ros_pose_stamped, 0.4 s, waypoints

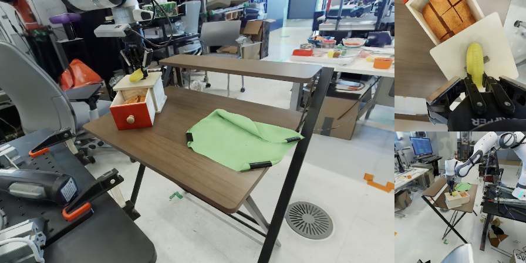R 667 281 128, 2 0 -100, -27 96 0, 24. Camera 295 -458 342, 54 66 -52, 73 -68 -10
pose: {position: {x: 0.6669, y: 0.2805, z: 0.1282}, orientation: {x: -0.135, y: 0.991, z: -0.001, w: 0.007}}
gripper: {position: 0.0244}

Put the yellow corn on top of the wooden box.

pose: {position: {x: 0.6672, y: 0.2829, z: 0.1293}, orientation: {x: -0.149, y: 0.989, z: 0.002, w: 0.000}}
gripper: {position: 0.0006}
